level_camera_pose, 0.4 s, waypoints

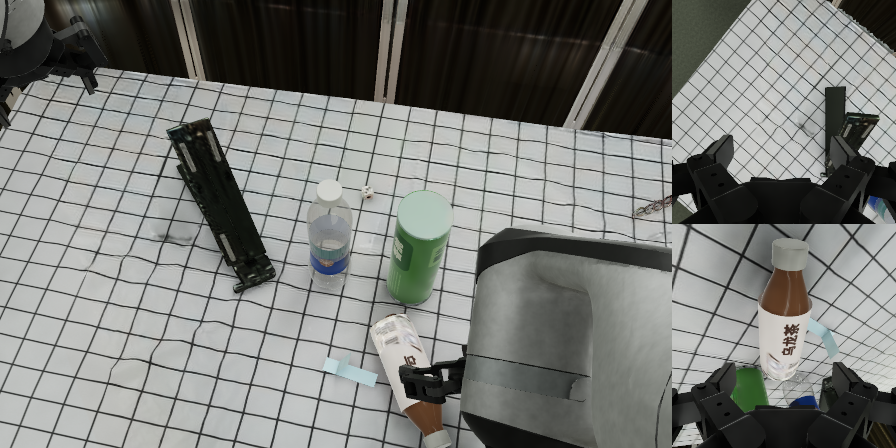R 122 762 254, -42 82 39, -88 -27 -38, 85. L -309 536 467, -12 97 21, 87 0 49, 85. Camera 864, 0 86 51, 100 0 0
R530691313458582539412473462085 L423634367488597521587500549085

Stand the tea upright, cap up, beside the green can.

R524709315464585537408475469085
